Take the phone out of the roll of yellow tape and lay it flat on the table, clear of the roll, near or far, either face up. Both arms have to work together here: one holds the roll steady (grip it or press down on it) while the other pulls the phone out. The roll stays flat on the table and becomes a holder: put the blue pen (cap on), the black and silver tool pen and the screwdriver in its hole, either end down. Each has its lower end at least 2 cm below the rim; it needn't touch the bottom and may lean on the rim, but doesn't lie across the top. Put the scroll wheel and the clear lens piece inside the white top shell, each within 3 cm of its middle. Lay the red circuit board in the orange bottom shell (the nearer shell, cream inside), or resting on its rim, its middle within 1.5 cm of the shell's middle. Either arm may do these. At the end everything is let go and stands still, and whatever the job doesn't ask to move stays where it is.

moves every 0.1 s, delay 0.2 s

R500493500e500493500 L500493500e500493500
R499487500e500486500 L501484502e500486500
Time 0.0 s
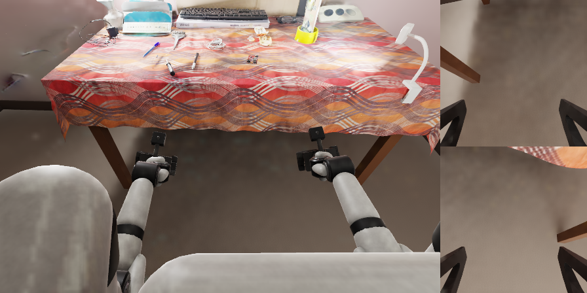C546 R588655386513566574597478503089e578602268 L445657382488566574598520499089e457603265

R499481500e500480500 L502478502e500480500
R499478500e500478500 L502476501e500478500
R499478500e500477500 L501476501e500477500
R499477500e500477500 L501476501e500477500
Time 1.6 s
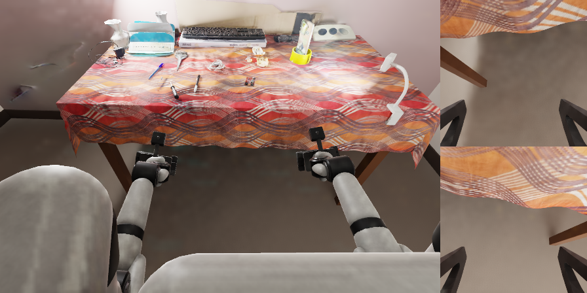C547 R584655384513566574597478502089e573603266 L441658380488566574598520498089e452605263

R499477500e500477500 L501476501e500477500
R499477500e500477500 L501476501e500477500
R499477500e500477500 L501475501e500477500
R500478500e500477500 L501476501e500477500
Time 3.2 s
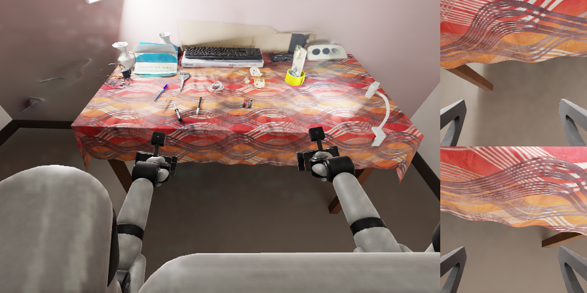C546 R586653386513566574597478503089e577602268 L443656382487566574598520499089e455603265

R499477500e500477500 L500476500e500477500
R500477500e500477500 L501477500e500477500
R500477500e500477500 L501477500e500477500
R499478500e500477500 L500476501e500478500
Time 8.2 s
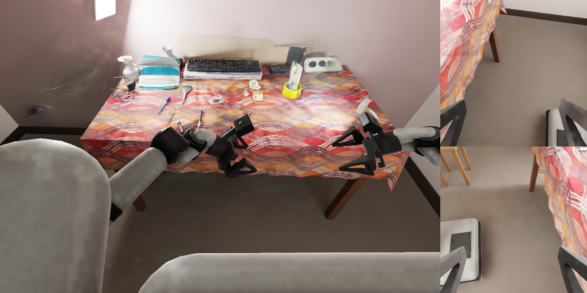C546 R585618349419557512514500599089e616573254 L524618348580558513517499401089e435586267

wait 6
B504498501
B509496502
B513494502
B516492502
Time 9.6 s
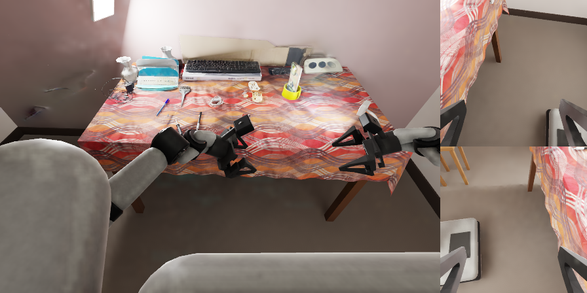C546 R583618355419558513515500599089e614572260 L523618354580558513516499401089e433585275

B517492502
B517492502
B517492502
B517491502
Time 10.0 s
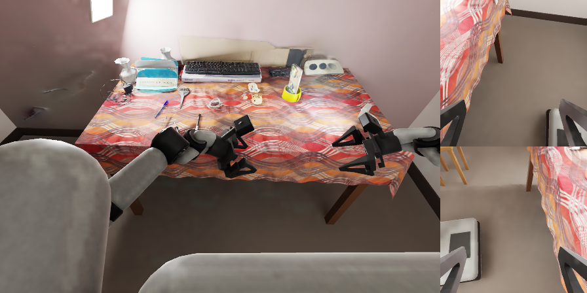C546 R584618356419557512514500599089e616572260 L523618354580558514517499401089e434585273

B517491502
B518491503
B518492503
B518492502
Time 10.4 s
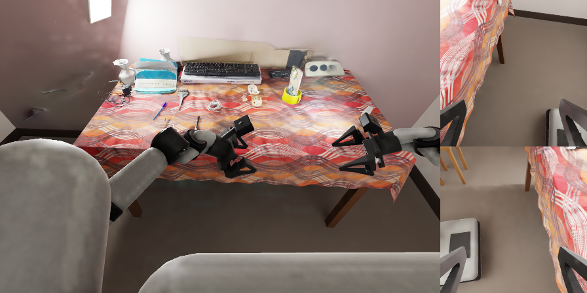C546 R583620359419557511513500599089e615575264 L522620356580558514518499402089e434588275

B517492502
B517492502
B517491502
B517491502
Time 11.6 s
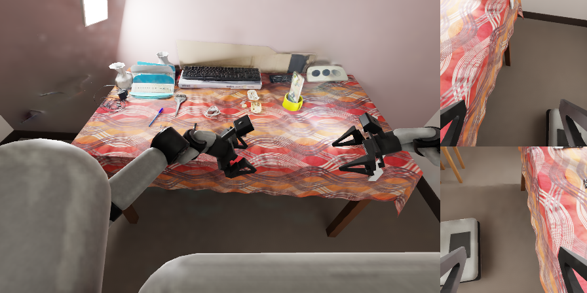C547 R583617357419557512514500599089e615571262 L522617356580558513517499401089e433584275

B518491502
B518491502
B518492502
B517492503
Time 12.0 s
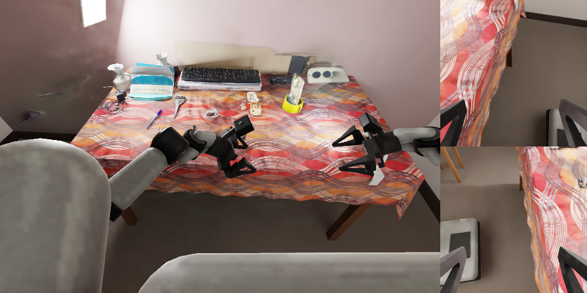C546 R586621355419557512515500599089e617575259 L526621354580558513516499401089e436588273

B517492503
B517492502
B517492502
B517491502
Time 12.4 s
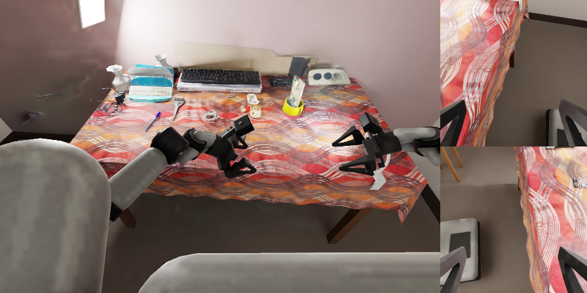C546 R584618355419557512514500599089e616572259 L524618353580558514517499401089e435585272

B517491503
B517491503
B518491502
B518492502
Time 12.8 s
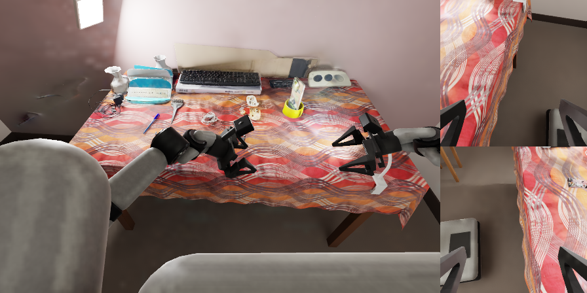C546 R584617356419557512514500599089e616572261 L524617355580558514517499401089e434585274

B518492502
B517492502
B517492502
B517491502
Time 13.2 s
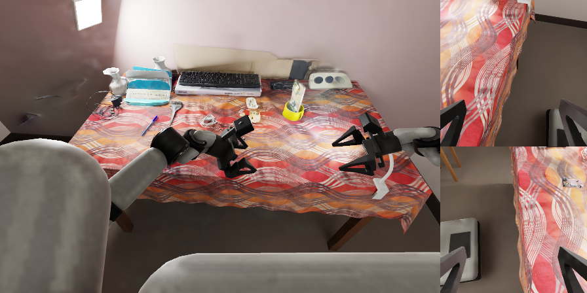C546 R583617353419557512514500599089e615572257 L523617352580558513517499401089e433585271

B517491502
B517491503
B517491503
B517492502
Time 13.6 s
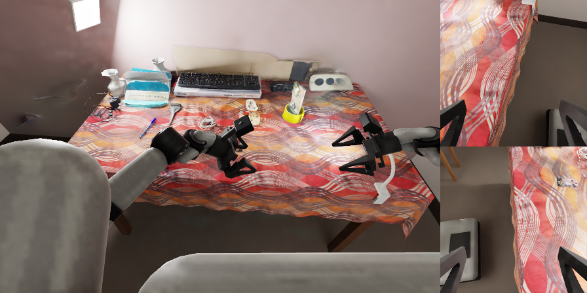C546 R584618356419557512515500599089e615573260 L524619354580558513516499401089e434586274

B518492502
B518492502
B518492502
B517491502
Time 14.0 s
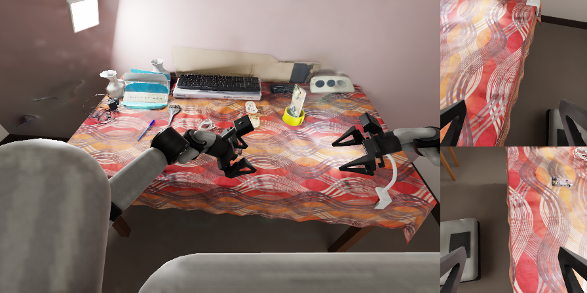C547 R581616353419557513515500599089e612571258 L521616352580558513516499401089e431584272

B517491503
B517491503
B517492502
B518492502
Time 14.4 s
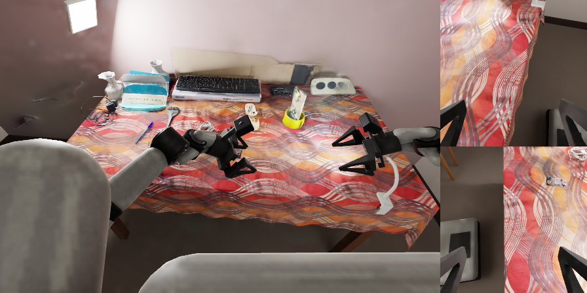C546 R580618356419557512514500599089e611573261 L519619355580558513517499401089e430586275

B517492502
B517491502
B517491502
B517491503
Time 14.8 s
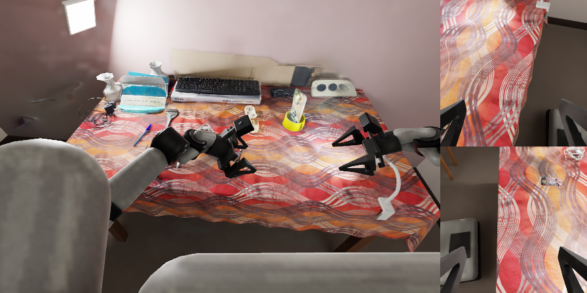C547 R585619354419557512514500599089e616574259 L524620353580558514517499401089e435587272

B518491503
B518492502
B518492502
B517492502
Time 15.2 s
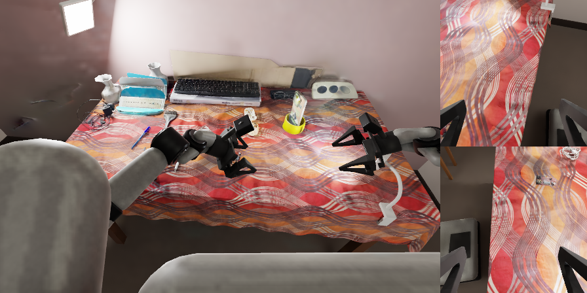C546 R588616352419557512515500599089e619571256 L527617351580558513516499401089e437584271

B517492502
B517491503
B517491503
B517491502
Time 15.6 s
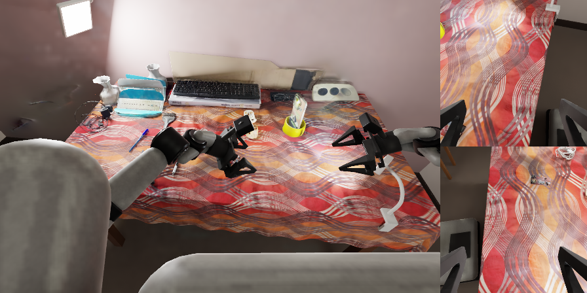C546 R580621356419557512515500599089e611576261 L519621355580558513517499401089e430589275

B517491502
B518492502
B518492502
B518492502
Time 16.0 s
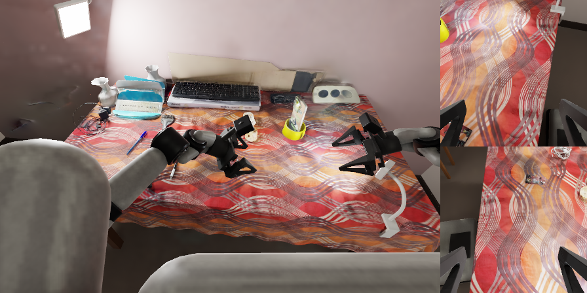C546 R586620355419557512514500599089e618575260 L526621354580558514517499402089e437588273

B517492503
B517491503
B517491502
B517491502
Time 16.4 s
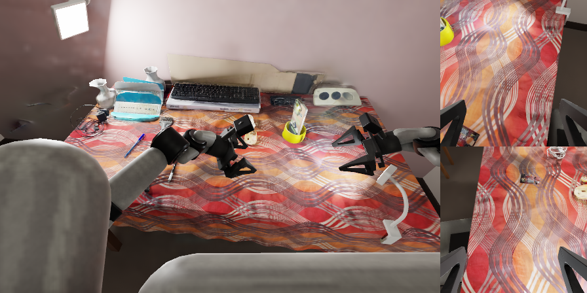C546 R582619353419557512515500599089e613573257 L521619352580558513516499401089e431586272

B517491502
B517492502
B517492502
B518492503
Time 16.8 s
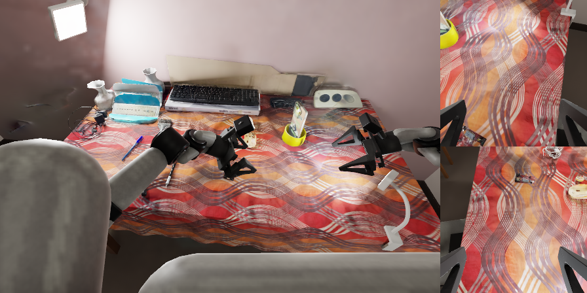C546 R584620351419557512514500599089e616575256 L523620350580558514517499401089e434587269

B518492502
B518491502
B517491502
B517491503
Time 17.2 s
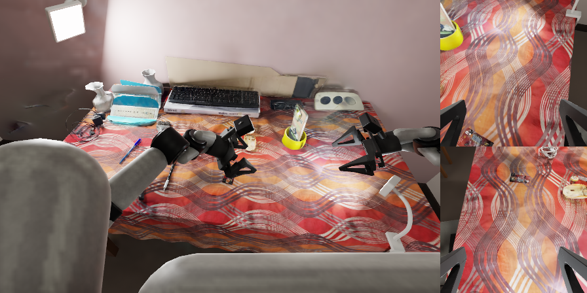C546 R586619355419557512514500599089e617573259 L525619353580558513517499401089e436586272

B517491503
B517492502
B517492502
B517492502
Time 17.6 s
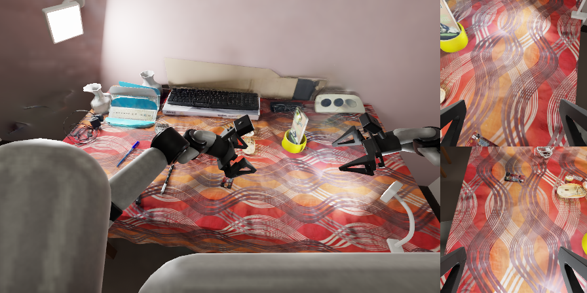C546 R579619355419557513515500599089e610574259 L518619354580558513516499401089e428587274

B517492502
B517491503
B518491503
B518491502
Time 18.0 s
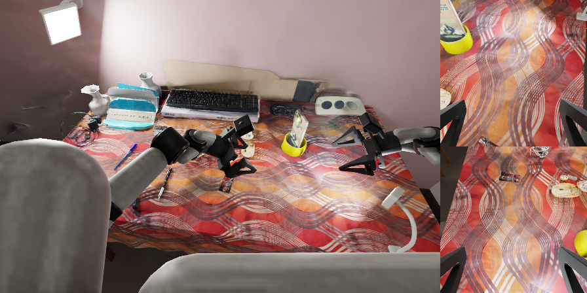C547 R582618353419557512515500599089e613572257 L521618352580558513516499401089e432585272

B518491502
B517492502
B517492502
B517492503
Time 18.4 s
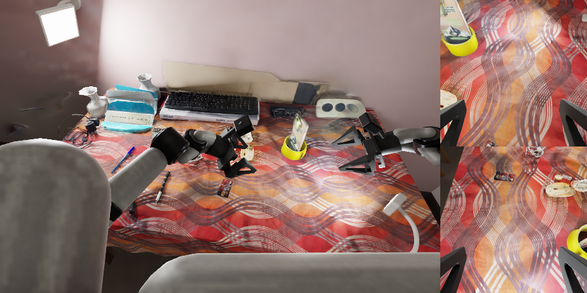C546 R582620354419557512515500599089e613574258 L521620352580558513517499401089e431587272

B517491503
B517491502
B517491502
B517491502
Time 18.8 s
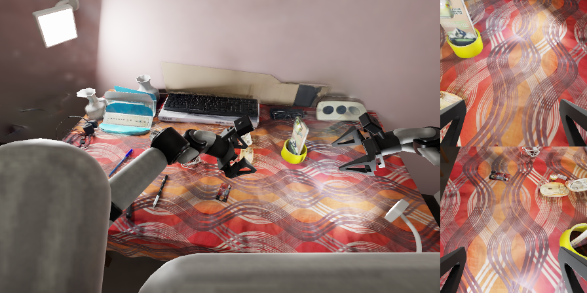C546 R584615353419557512514500599089e616570258 L523615352580558514517499402089e434583271

B517492502
B518492503
B518492503
B518492502
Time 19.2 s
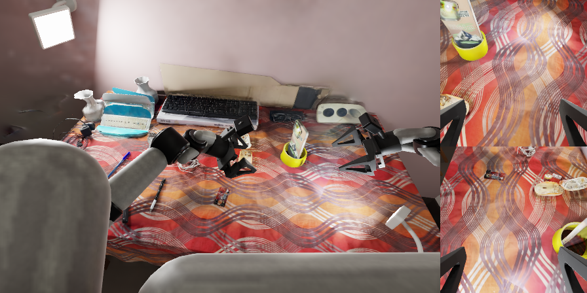C546 R586616356419557511513500599089e619570261 L526616354580558514518499402089e437583273

B517491502
B517491502
B517491502
B517491502
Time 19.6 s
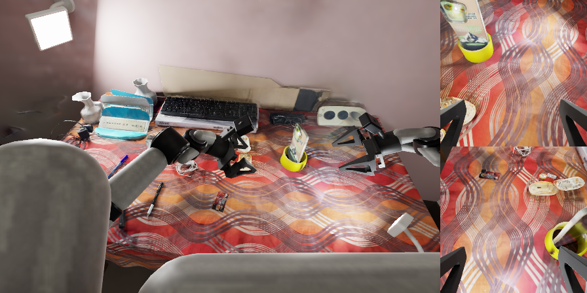C546 R587617355419557513515500599089e618571260 L527617354580558513516499401089e437584275

B517492503
B517492503
B517492502
B517491502
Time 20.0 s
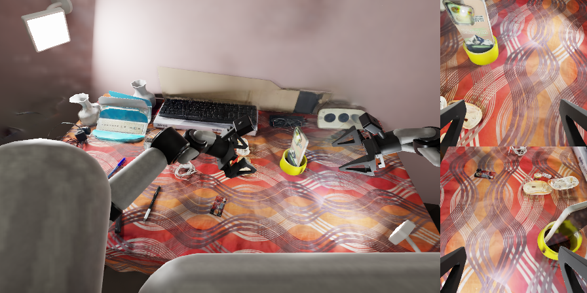C546 R582619355419557512514500599089e614574259 L522620353580558514517499401089e433587273

B518491502
B518491502
B518491502
B517492503
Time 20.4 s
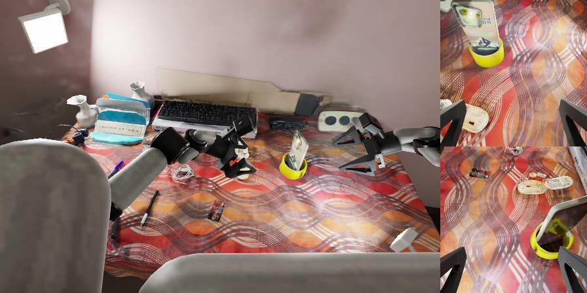C546 R584617355419557512515500599089e615571259 L524617353580558513517499401089e434584273

B517492503
B517492502
B517492502
B517491502
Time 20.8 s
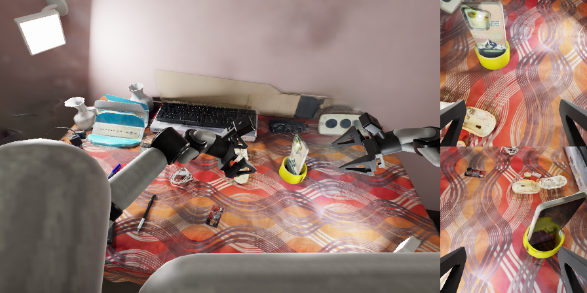C546 R584618352419557513515500599089e615573256 L523618351580558512516499401089e433586271

B517491502
B517491502
B517491502
B517492502
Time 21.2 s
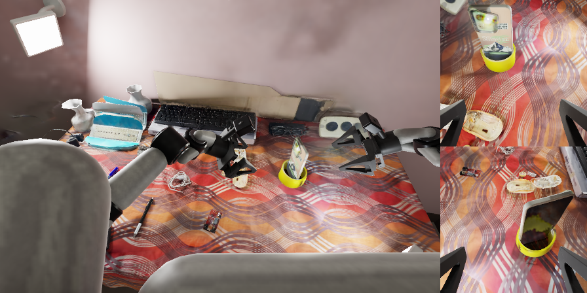C546 R582620356419557512514500599089e613575261 L521620355580558514517499402089e432587274

B518492503
B518492503
B518491502
B513493502
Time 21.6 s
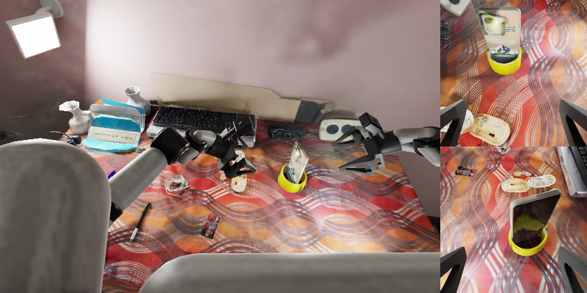C547 R583620353419557511513500599089e616574258 L522620351580558514518499402089e434587270

B508495501
hold
hold
hold
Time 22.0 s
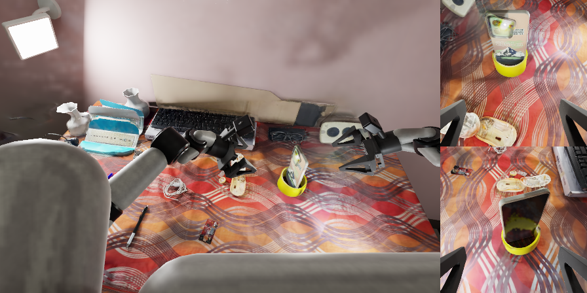C547 R580619351419557513515500599089e611574256 L520619350580558513516499401089e431587270

hold
R498510503500501502500 L512506503502500493500
R496522505500501505500 L524512507503501486500
R491539508501500509500 L539527509502500478500
R488549509501500512500 L548534511502500474500
R481546509501500511500e468519534 L550532508501500478500
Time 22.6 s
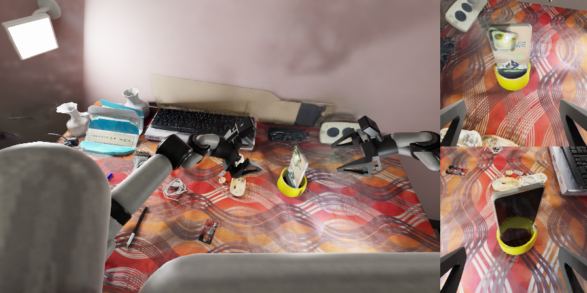C547 R581627353416553515517499599089e607578260 L528624354589543514515502401089e438593270

R475539510501499508500e469510536 L548525507501500485500
R474527511502499504500 L543516508501500492500
R473519509 L539511508501500496500
R481509505 L522504505
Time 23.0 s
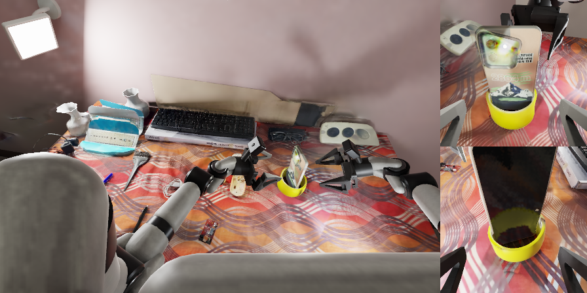C546 R578647356411544515517501599089e601586271 L550638356596522515516500401089e461601270

R492503502 L509498503
R498499501 L501496503
L500498502
L499499501
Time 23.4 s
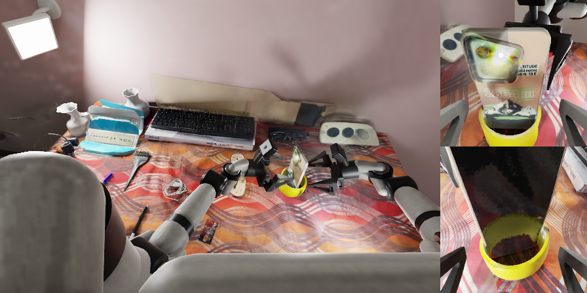C546 R573649357410542514516501599089e597587274 L555639357597521515515500401089e468602273

L499499501
L499499501
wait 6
L506499502
L512500504499500501500
L516499505
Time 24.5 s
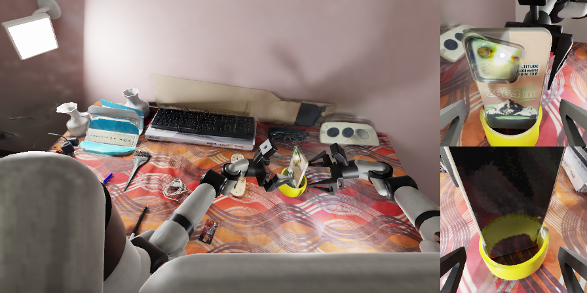C546 R573649357410542514516500599089e597587274 L556640357597521515516500401089e469601274

L518497505
L518498503
L517499502
L515497501
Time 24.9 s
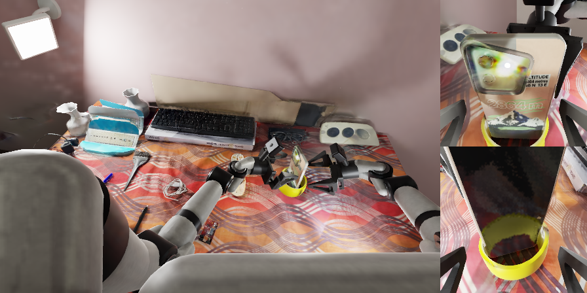C546 R573649357410542514516500599089e597587274 L561640359596522516516500401089e472600276

L514496501
L509498500
L505499499
L502499499499500500476
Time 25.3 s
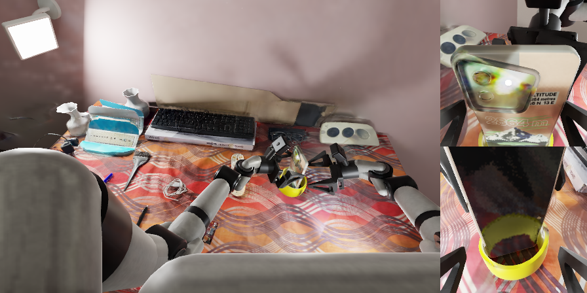C546 R573649357410542514516500599089e597587274 L565639360596522516516500401089e476600278

L501499499499500500476
L501498499499500500487
L501499499499500500487
L501500498499500500487
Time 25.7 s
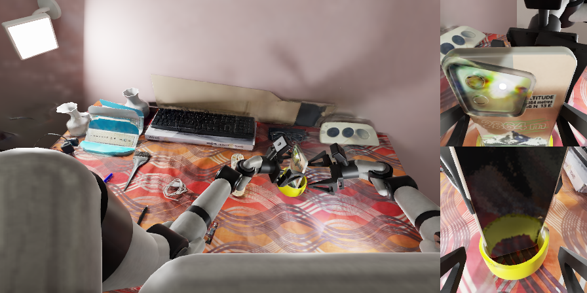C546 R573649357410542514516500599089e597587274 L566640360596522516516500401079e476599278

hold
hold
hold
hold
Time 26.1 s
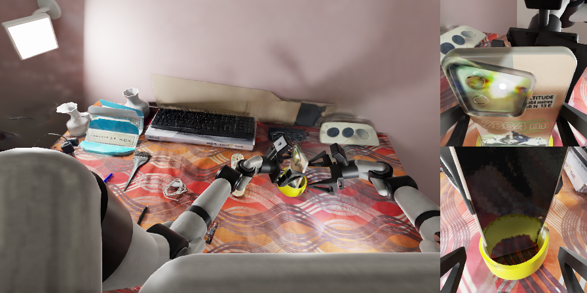C546 R573649357410542514516500599089e597587274 L566640360596522516516500401079e476599278

hold
hold
L501498500
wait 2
L500498499501509500490
L500498499501518500490
L499498501501523500490
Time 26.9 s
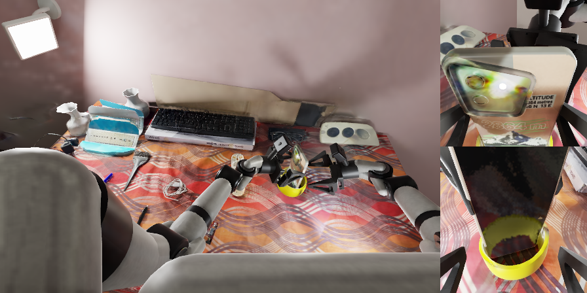C546 R573649357410542514516500599089e597587274 L566640359597522512512499401079e478596282

L497496509503517501490
L504496500501513500490
L508495494499508499490e525490505
L510497491499504498490
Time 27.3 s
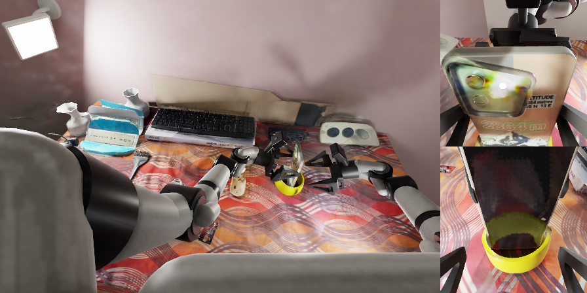C546 R573649357410542514516500599089e597587274 L564640362597523488488501401079e486587293

L507496495
L502497499
L501498500
L500498500
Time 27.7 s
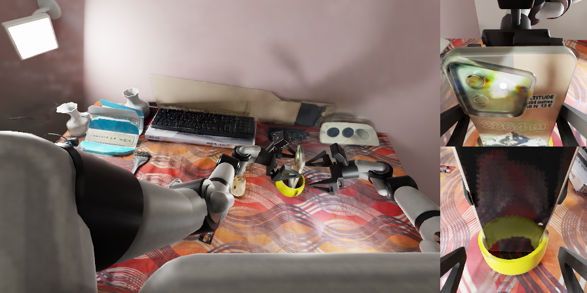C546 R573649357410542514516500599089e597587274 L566640359596521485485499401079e491585293

L501497499
L501497500
hold
hold
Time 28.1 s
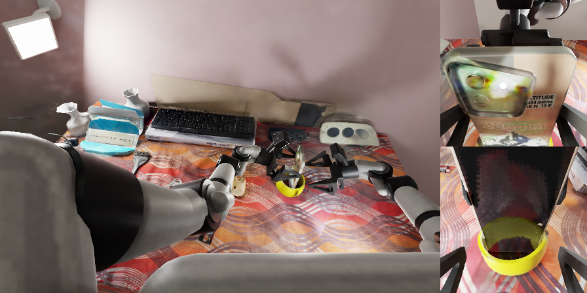C546 R573649357410542514516500599089e597587274 L566639359596521485484500401079e491586293

hold
L501498500
hold
hold
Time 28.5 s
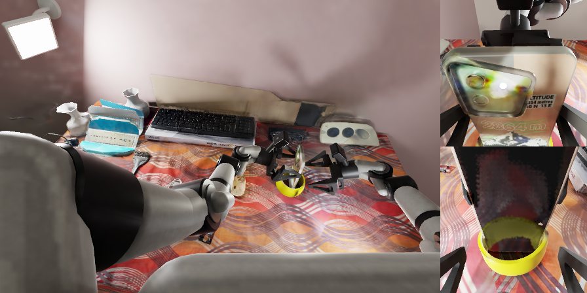C546 R573649357410542514516500599089e597587274 L566639359597521485485500401079e491586293

hold
hold
R494501501
R488504502500499500500
R483505502
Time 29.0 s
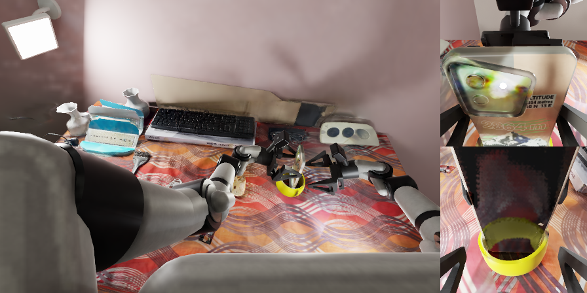C546 R573649358411542515516500599089e596587274 L566639359597521485484500401079e491585293

R481504502
R481503502
R482501502e500496502
R484504500e500496503
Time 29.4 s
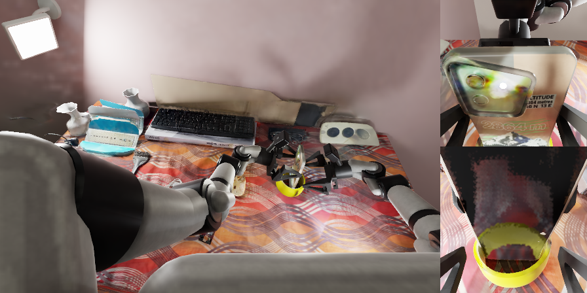C546 R568650359411543514515499599089e595588275 L566639359597521485484500401079e491585293

R488503500
R499503503500501500493
R499505502500500500493
R498507499 L500498501
